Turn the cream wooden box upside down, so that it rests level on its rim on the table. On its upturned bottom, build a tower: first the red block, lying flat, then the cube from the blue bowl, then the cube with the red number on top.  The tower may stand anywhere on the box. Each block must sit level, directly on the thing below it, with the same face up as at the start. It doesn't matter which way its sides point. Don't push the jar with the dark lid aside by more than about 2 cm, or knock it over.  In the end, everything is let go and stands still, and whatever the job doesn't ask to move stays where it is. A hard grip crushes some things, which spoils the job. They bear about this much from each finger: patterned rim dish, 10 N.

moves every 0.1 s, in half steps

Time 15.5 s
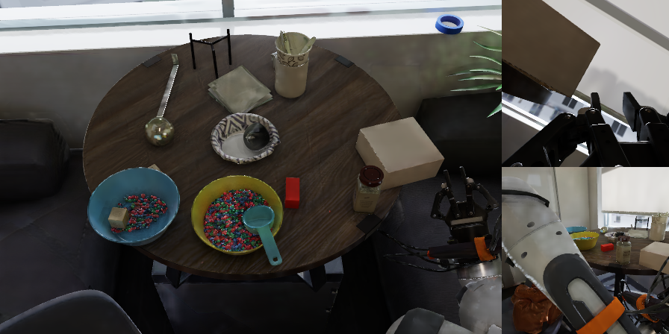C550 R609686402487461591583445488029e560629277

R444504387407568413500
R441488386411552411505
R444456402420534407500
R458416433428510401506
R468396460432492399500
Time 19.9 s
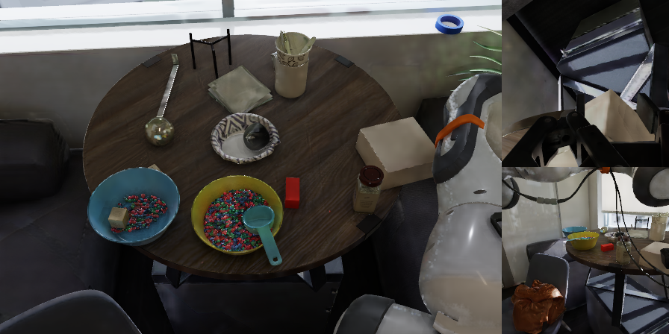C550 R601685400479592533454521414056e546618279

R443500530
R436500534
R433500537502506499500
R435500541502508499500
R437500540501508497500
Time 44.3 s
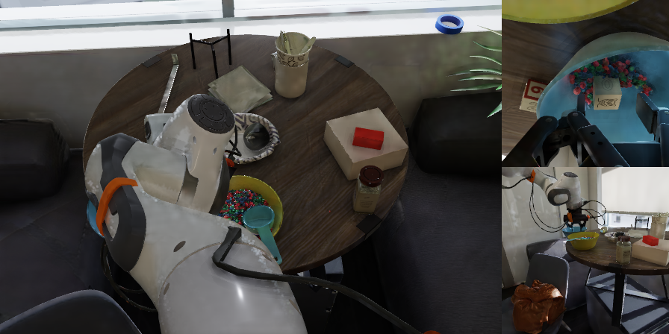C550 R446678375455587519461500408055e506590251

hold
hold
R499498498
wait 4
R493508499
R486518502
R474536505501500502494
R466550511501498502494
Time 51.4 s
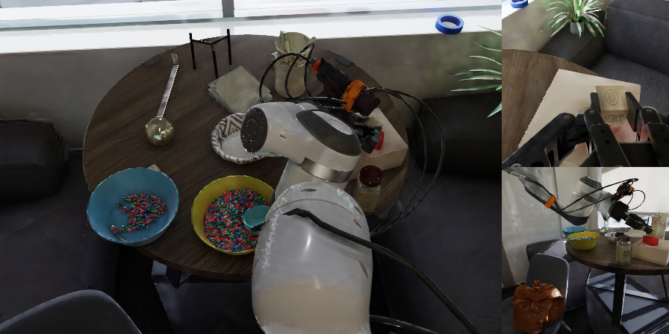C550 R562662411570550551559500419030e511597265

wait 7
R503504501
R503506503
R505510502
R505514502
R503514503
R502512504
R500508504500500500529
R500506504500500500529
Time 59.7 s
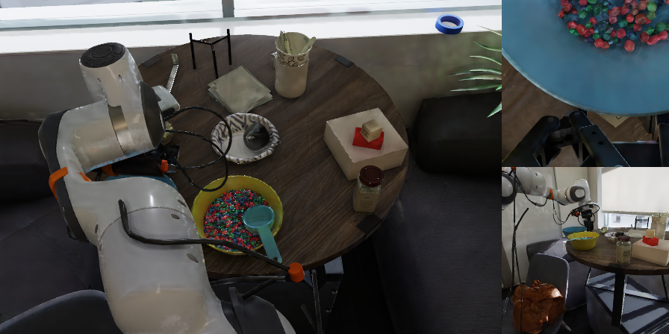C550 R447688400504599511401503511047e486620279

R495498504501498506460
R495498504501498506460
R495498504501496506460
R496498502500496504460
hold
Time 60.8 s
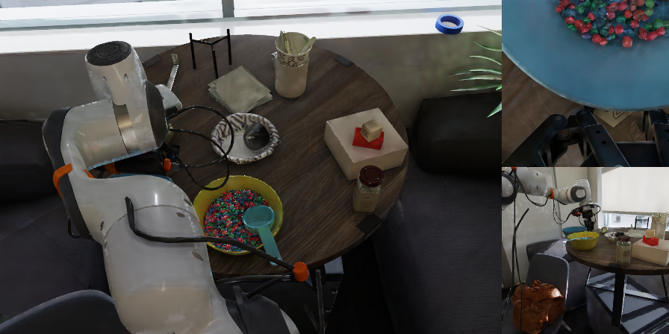C550 R446688400501599511400500510042e487620280

R553484524500484500490
R576488531499468498490
R590492534499458498490
R581498529498456501490
R565502523498460501490
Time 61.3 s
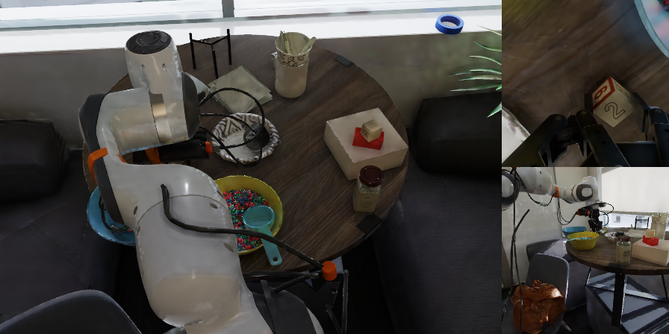C550 R461687406498599511401500488042e493620282

R534506513500472500490
R511508506500484500490
R496508502502492499490
R493508499
R498506501501500497523
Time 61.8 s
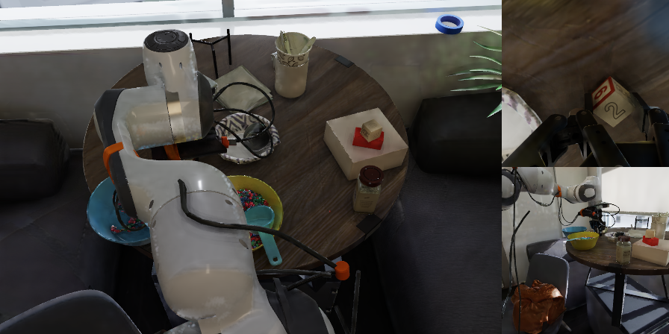C550 R463688407496599511402499479042e495620283

R502504499499500498523
R504504500499500498523
R504504500499500498517
R504504498499500498508
R504504498
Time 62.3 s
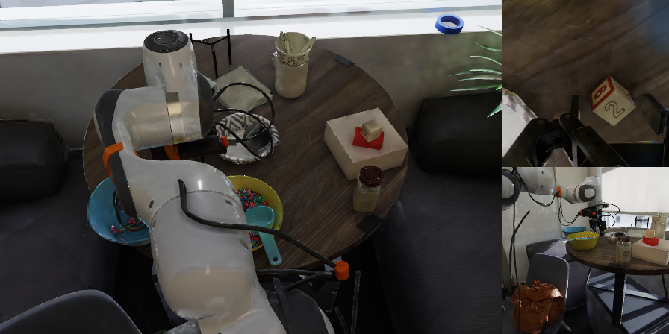C550 R463688407496599511402499479065e495620283

R504504500
R503502501
hold
hold
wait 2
R499498498505514498500
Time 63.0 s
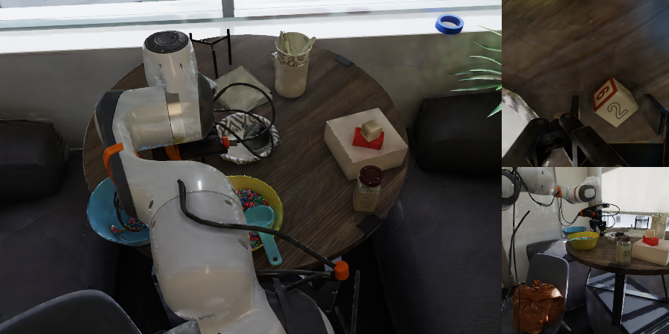C550 R464688407497599511402499479065e495620283

R498494496510528498500
R498490495518556496500
R496484486527576496500
R499476478531588495500
R504472470532594494500
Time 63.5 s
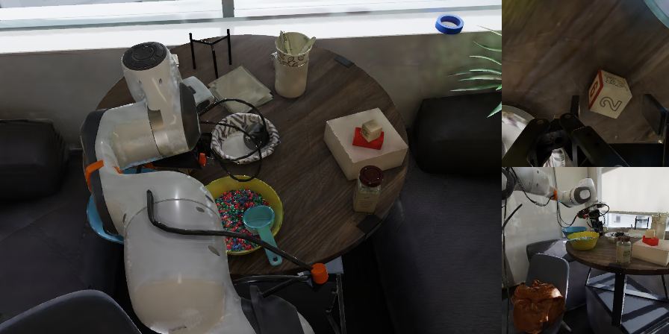C550 R463687409506597523401502516065e490616278

R506474469529582496500
R507480473525568497500
R510488478517544499500
R510492484511526499500
R510494489506512499500
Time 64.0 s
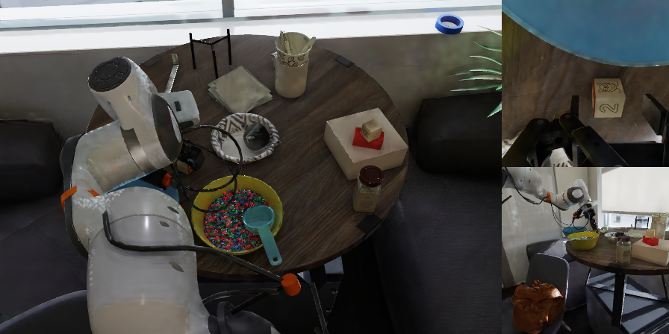C550 R463685406517594529412501548065e485612272

R507492492504506500500
R504492494
R501490493
R498492492
R494494492
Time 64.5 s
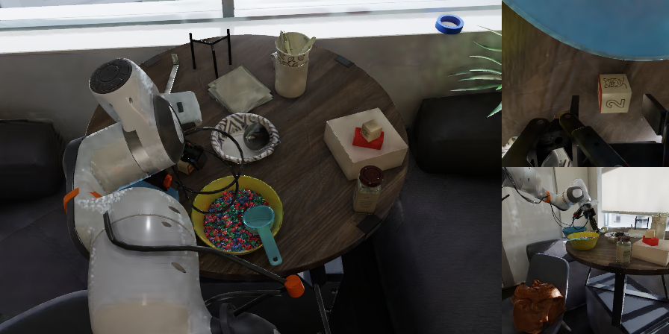C550 R464685406518593531414500550065e485611271

R494498492
R497500497
hold
R502502504
R502502504
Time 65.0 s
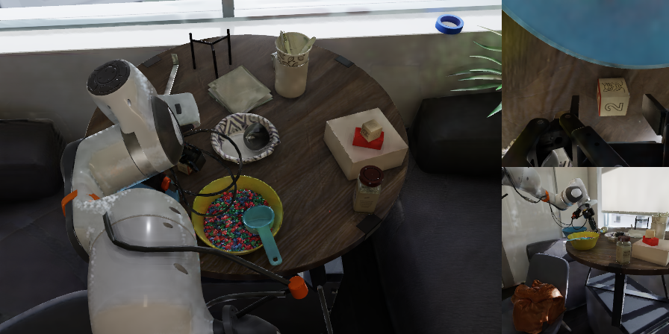C550 R463684405517594531413500550065e486610270

R502502504
R502502504
R502500504
R502500504
R502500504
R502500504
R502506508
R499512512500496500500
R500522513
R499532516499494498500
R500532515499494498500
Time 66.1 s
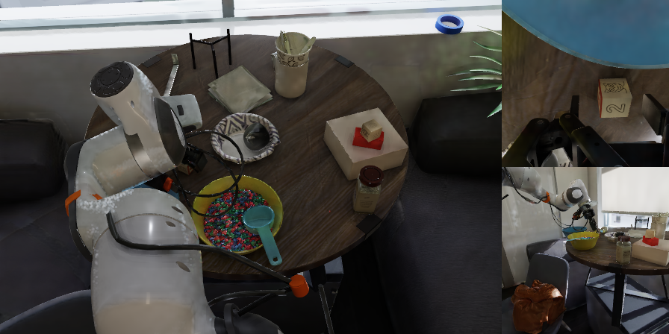C550 R464686406517594531413499550065e486610271

R500528515499494498500
R499518512499494498460
R498510510500494500460
R495506509500496500460
R496504506500496500460
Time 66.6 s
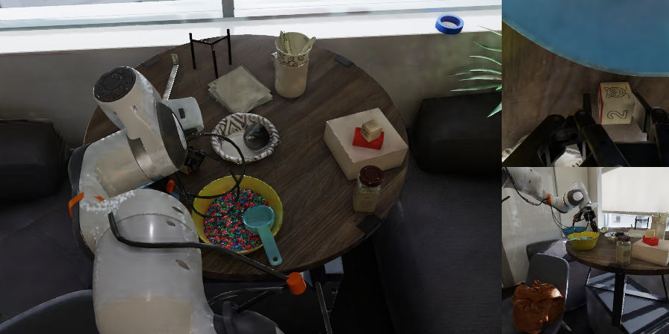C550 R464688407517593531413500549040e486611271

R496506506500496500460
R496506506500496500465
R498506505500498500470
R497506503498498501470
R497506503498500501470
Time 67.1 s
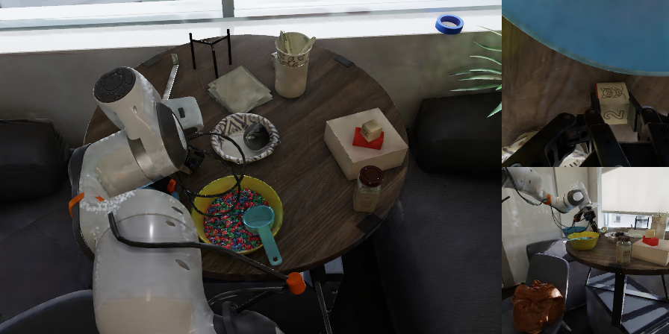C550 R464688407517593532412500548030e486611272

R497506503
R496506502
R497506499
R499506498
R496490491
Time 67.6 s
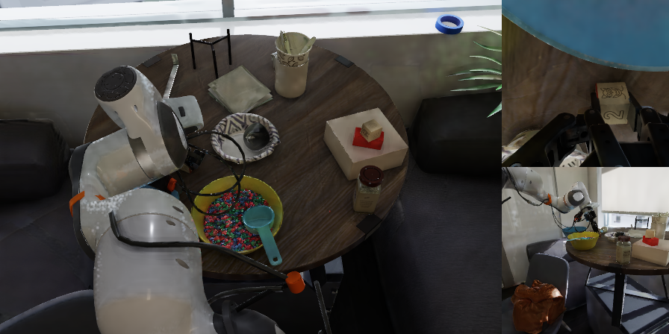C550 R464688408517593532412500547030e485612272

R493476485
R501436478
R507398473497498499490
R532358474500496500490
R558332473500494500490
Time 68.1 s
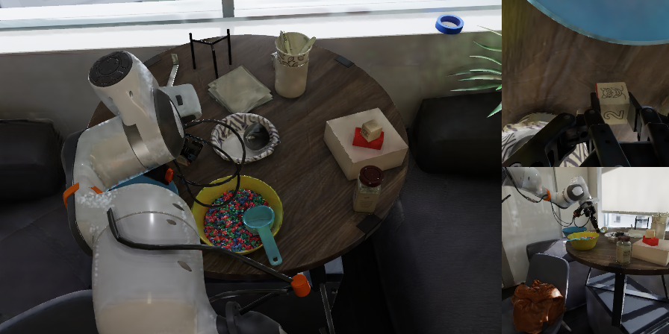C550 R464679408516593532411500546030e487610271

R584322477500494500490
R600326478497492499490
R615346483497490499490
R622366488498490501490
R639404491498488501490
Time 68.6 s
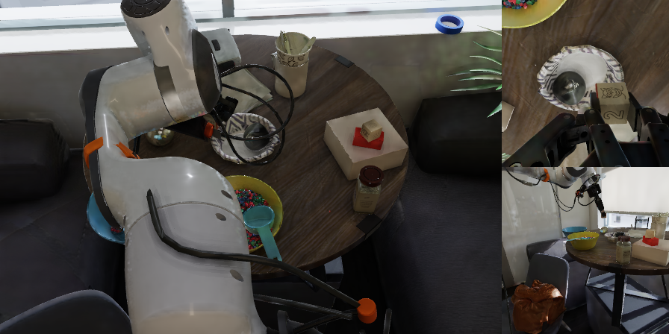C550 R481653408515593533409500541030e495603268

R651432493498486501490
R661460492497486499490
R667476490498484501490
R666484488498484501490
R664486489501482502490
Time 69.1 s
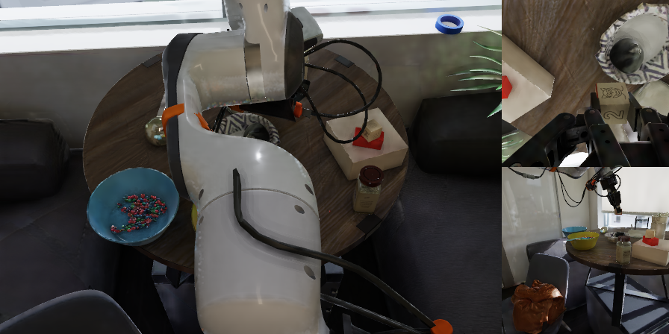C550 R511647410513594533406501533030e505601269

R662484490503484501490
R661484492503484503490
R661484492503486503490
R661486497503488503490
R646500502504494500490
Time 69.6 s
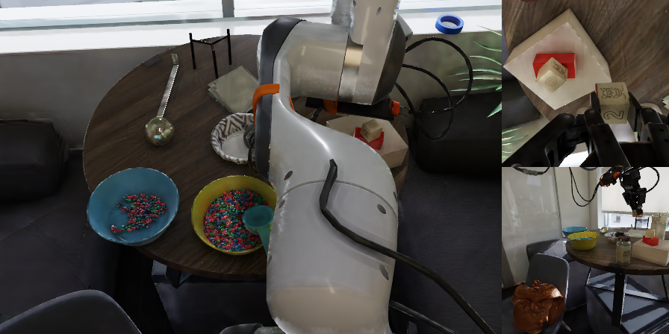C550 R544647410508594533403499524030e516601271

R629514509
R586532511
R552544513
R521536512
R503526507
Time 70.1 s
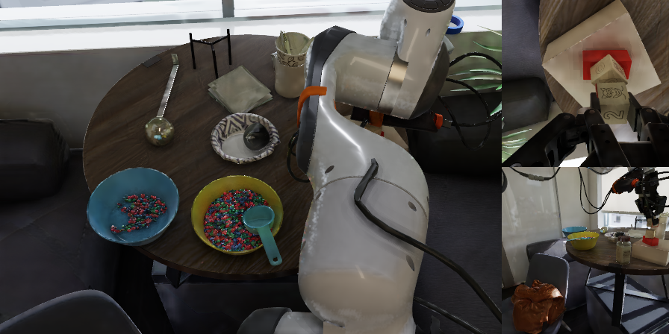C550 R562656411508594533403500523030e521605275

R496508502
R496494495
R498484492
R498482492
R498482492
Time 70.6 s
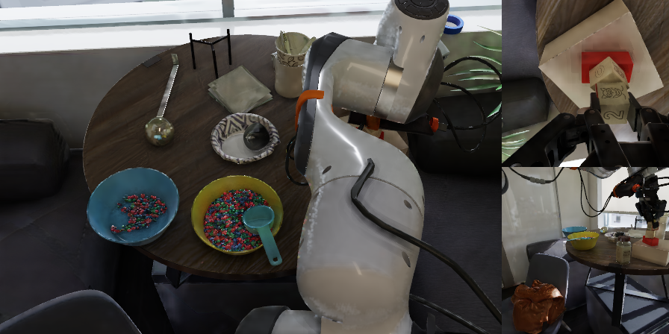C550 R562658412508594533403500523030e521606275

R498482492
R498484490
R496488486
R496492486
R496496491
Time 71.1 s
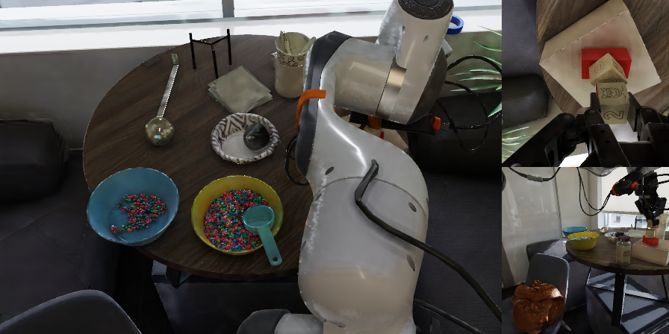C550 R562656411507593535403499523030e521604274

R498500495
hold
R504504500
R507502501
R507500501
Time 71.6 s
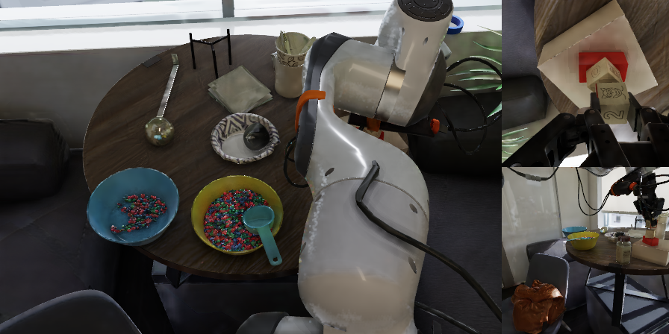C550 R561656411507593535403499523030e521603273

R505498502
R505498502
R503500503
R503500503
R502500504
R502500504
R502504504
R501510502
R501514502
R500520500
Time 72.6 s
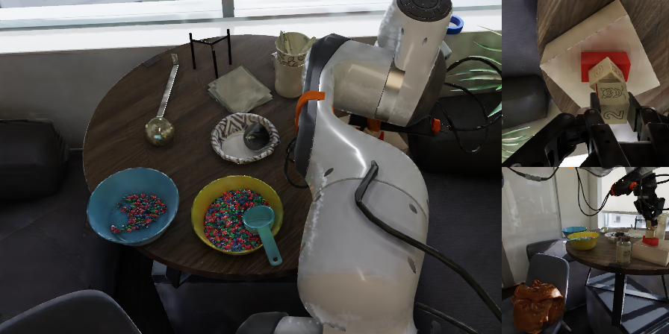C550 R562657411508593535403500522030e520603273

R500518500
R500514500
R500510500500500500529
R502508499500500500529
R502506499500500500529
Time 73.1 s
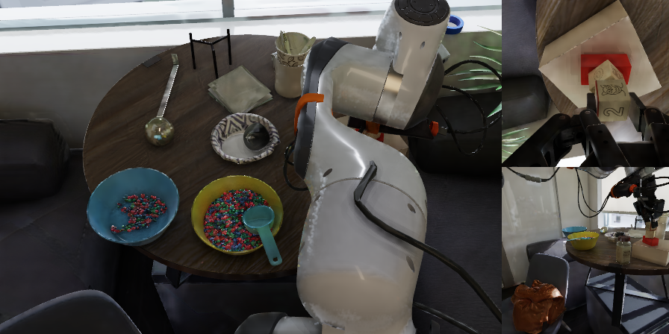C550 R562658411508593535403500523041e520603273

R502506499500500500522
R499506498500500500513
R499504498
hold
hold
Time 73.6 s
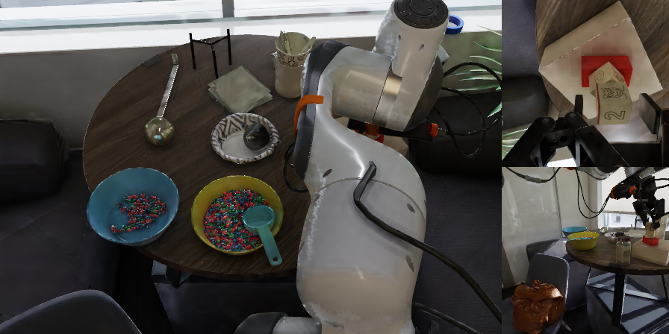C550 R562659411508593535403500523058e520603273

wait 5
R498488496
R498478492
R496452482500500500508
R492428473498500501508
R490412465498500501513
R487402457496500502506
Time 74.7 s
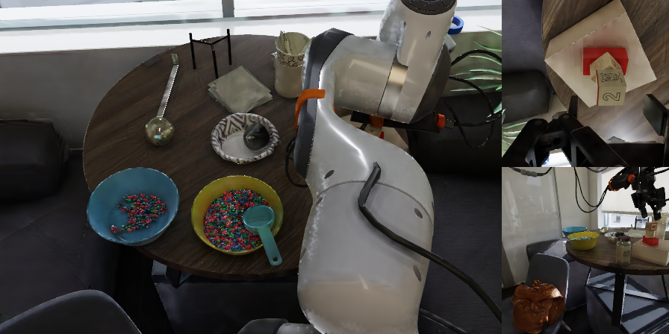C550 R562649408509593536402501522070e520601270

R488418464497502503507
R489438470495502504500
R492466482495502502500
R495488489495504502500
R496498495494504501500
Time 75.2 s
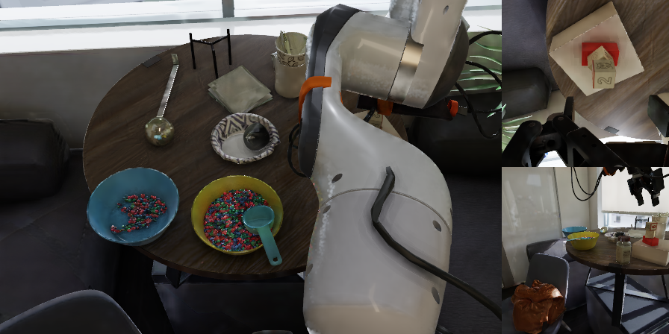C550 R561640404508593537402500521075e520598266

R497502497494504501500
R497500497496504500500
hold
hold
hold
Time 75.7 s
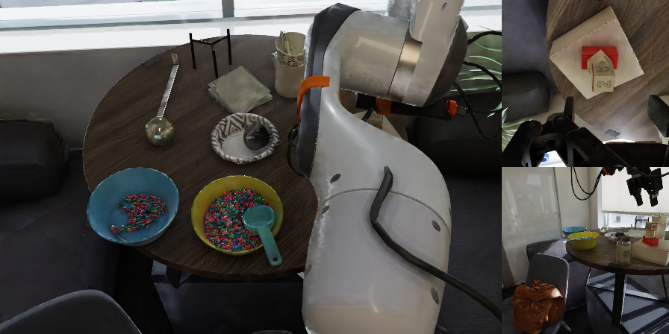C550 R560640403508593535402500522075e520598266

R500500504
R502502505
R504504505
R503502503
R504500500
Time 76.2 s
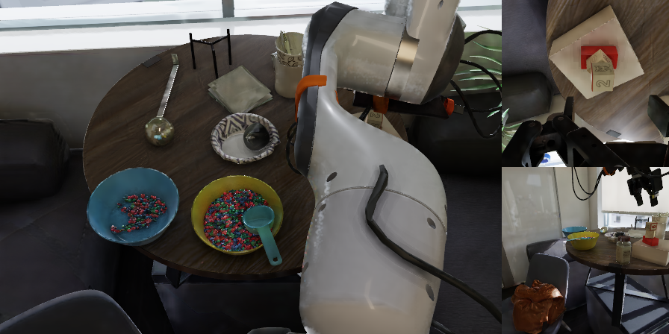C550 R560640404508593535403500523075e520598267

hold
hold
hold
hold
hold
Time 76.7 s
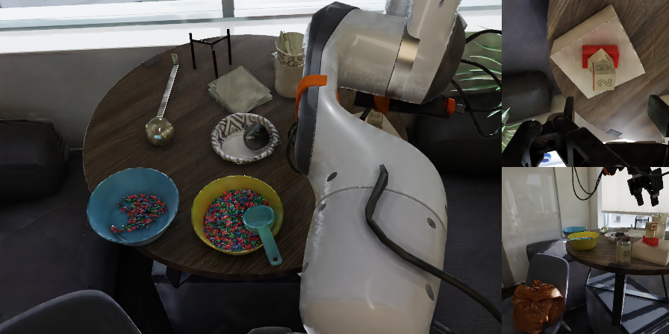C550 R560640404509593535403501523075e520598267

hold
hold
hold
hold
hold
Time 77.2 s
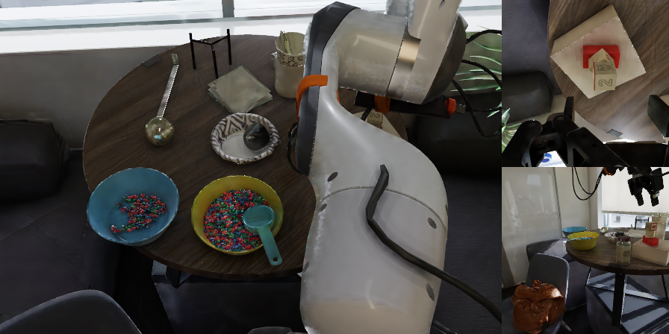C550 R561640404509593535403501523075e520598267

hold
hold
hold
hold
hold
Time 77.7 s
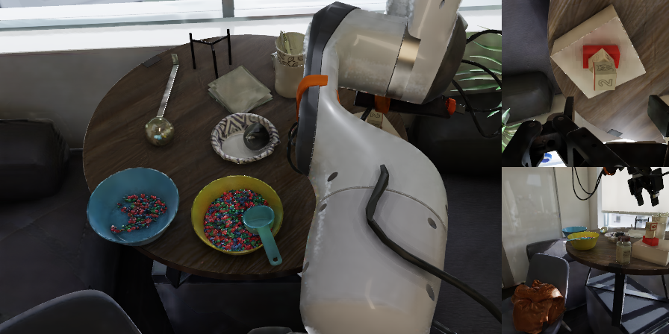C550 R561640404509593535403501523075e520598267

done
